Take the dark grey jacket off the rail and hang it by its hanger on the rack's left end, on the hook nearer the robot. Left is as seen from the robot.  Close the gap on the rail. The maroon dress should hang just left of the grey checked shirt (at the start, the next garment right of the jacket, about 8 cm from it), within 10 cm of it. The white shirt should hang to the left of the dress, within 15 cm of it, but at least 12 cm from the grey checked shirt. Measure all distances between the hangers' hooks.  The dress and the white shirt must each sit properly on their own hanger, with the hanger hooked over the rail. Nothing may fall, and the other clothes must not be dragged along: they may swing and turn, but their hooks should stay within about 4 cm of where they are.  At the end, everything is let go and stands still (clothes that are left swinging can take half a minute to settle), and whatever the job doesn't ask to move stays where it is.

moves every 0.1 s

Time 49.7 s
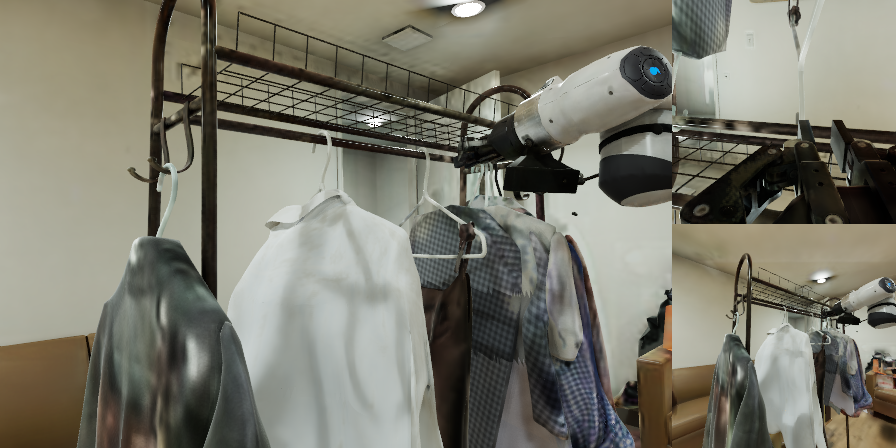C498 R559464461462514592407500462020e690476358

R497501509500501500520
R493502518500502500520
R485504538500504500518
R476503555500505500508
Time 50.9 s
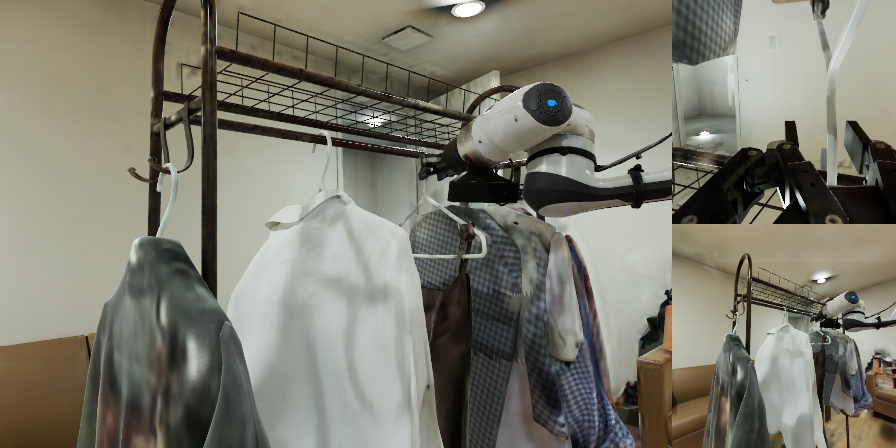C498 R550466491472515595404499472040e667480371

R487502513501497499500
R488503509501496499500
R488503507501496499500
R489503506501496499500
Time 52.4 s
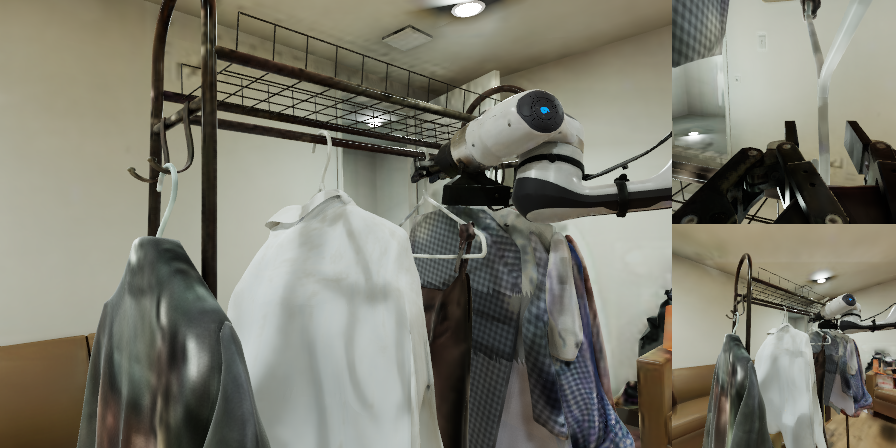C498 R547467494468515594405500468040e665485375

R501499498
R502500499
R502500499
R502500499
R502501499
R502501500
R502502500
R502502500
R502502500
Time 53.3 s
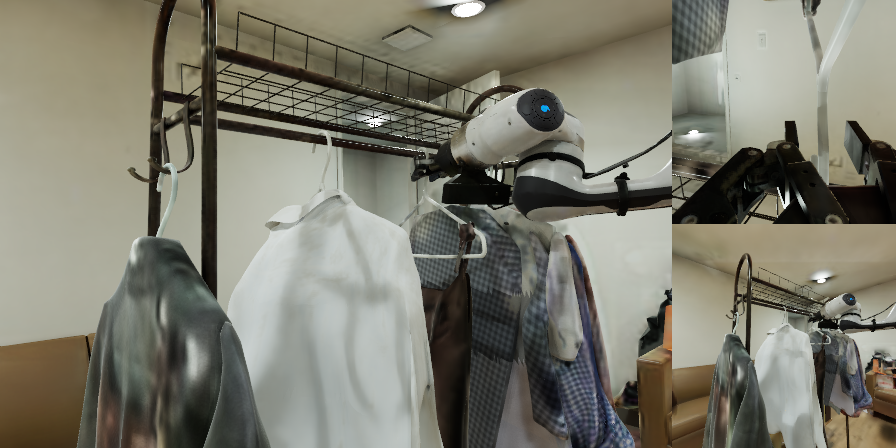C498 R547466494468514594405500468040e665484375

R501502499500501500460
R500502499500501500460
R500502499500501500463
R500501499500501500473
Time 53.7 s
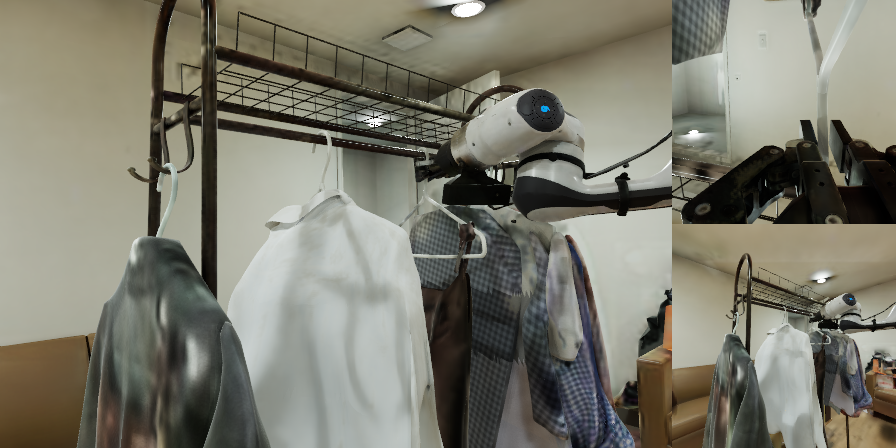C498 R547467494468514594405501468013e665484375

R501501500500501501483
R500501500500501501493
R503498502500500501493
R507495505500500501493
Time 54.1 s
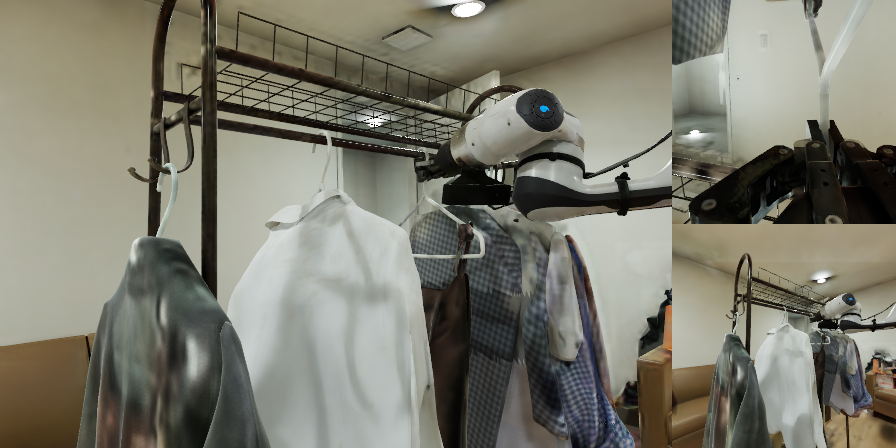C498 R547467494469514594405501469007e665484375

R515494511
R521494516500499501493
R527494522500497501493
R530494525500495501493
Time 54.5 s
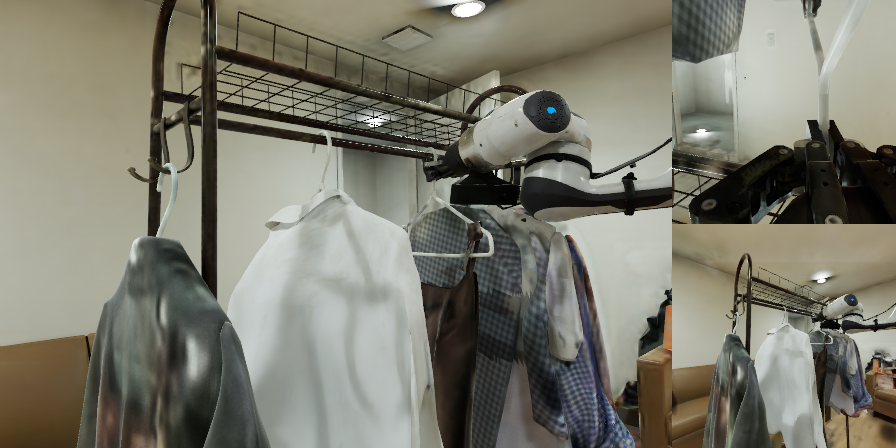C498 R554466498471514595405501470007e667484374

R532495529500494500493
R532497531499493500493
R530498531499492501493
R528498531499492501493
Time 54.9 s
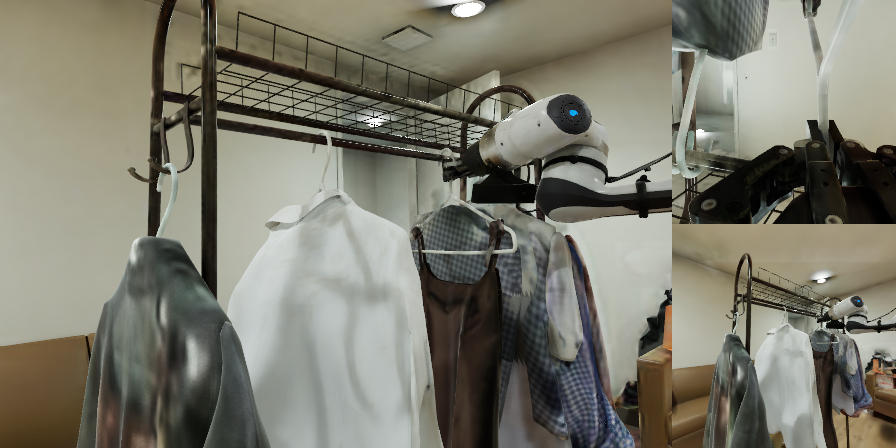C498 R565465505469514594405501468007e672486375

R523499528500492501493
R520500525500493501493
R513503520500494501493
R509505516500495502493
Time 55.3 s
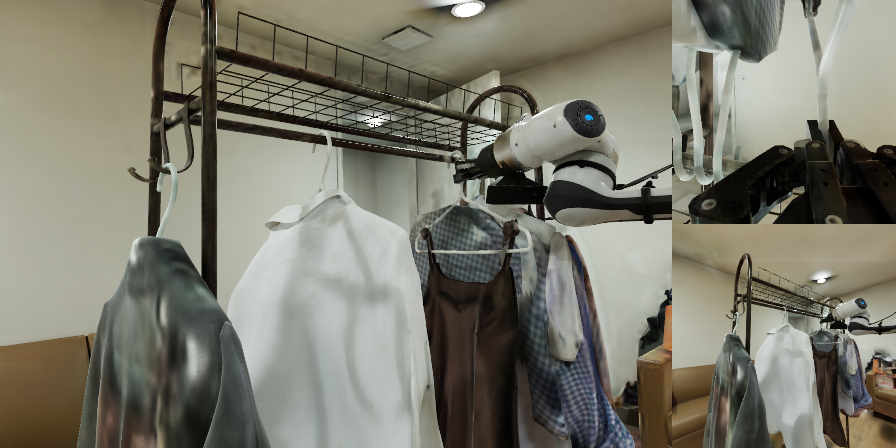C498 R571466511466514593406501466007e674489377

R504505512500495502493
R501504509500496501493
R501504508500496501493
R500504508500496501493
